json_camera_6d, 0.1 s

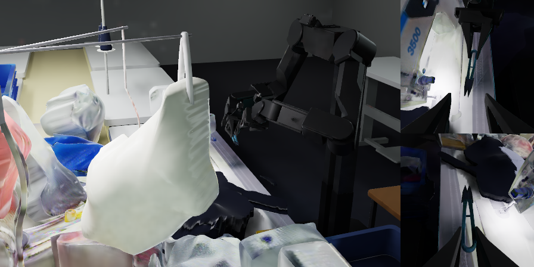R 145 9 2154, -4 69 -72, -97 -21 -14, 17. L 186 -27 2032, -42 40 81, 91 24 35, 44. Camera 859, 0 -94 -34
{"right": {"position": [0.145, 0.009, 2.154], "rotation": [0.248, -0.690, -0.680, -0.968, -0.206, -0.145], "gripper": 0.017}, "left": {"position": [0.186, -0.027, 2.032], "rotation": [0.059, -0.883, 0.465, 0.906, 0.244, 0.346], "gripper": 0.044}}

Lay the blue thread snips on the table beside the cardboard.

{"right": {"position": [0.142, -0.007, 2.134], "rotation": [0.319, -0.690, -0.650, -0.948, -0.239, -0.211], "gripper": 0.000}, "left": {"position": [0.185, -0.025, 2.029], "rotation": [0.054, -0.881, 0.470, 0.906, 0.241, 0.349], "gripper": 0.045}}
